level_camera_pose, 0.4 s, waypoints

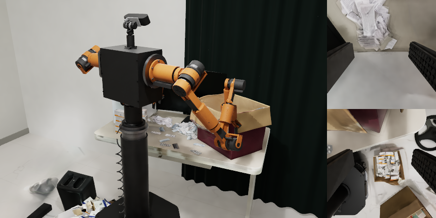R 383 703 1516, 15 97 20, 76 1 -65, 73. L -55 751 2133, -11 92 38, -58 25 -78, 71. Camera 918, 0 34 94, 100 0 0
R596676629515597520576501435073 L486688783489592538442525422071

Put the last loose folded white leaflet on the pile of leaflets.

L486686782490592538442525422073
